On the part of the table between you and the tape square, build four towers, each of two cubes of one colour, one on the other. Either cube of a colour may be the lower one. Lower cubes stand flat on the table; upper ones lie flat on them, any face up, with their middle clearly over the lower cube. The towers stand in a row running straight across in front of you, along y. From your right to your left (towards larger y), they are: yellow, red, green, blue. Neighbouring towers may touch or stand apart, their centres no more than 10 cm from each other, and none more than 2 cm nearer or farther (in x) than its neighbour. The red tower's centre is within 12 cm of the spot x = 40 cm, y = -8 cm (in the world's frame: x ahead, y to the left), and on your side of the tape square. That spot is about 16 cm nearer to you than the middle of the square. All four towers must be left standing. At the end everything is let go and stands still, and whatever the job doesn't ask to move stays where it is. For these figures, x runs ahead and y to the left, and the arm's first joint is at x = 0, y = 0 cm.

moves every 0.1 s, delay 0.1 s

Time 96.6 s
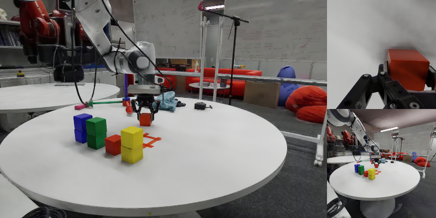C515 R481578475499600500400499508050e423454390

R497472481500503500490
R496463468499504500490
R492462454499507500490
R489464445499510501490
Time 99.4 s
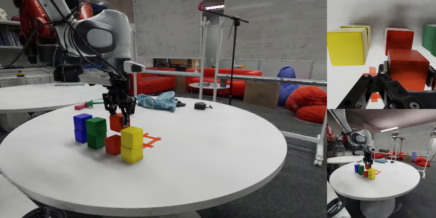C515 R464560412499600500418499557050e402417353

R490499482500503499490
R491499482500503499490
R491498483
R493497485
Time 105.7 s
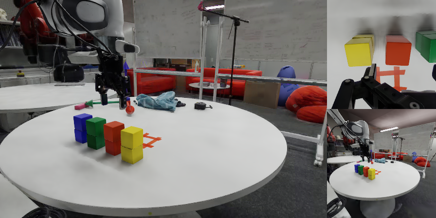C515 R461545407500600499420500561085e392413339

done
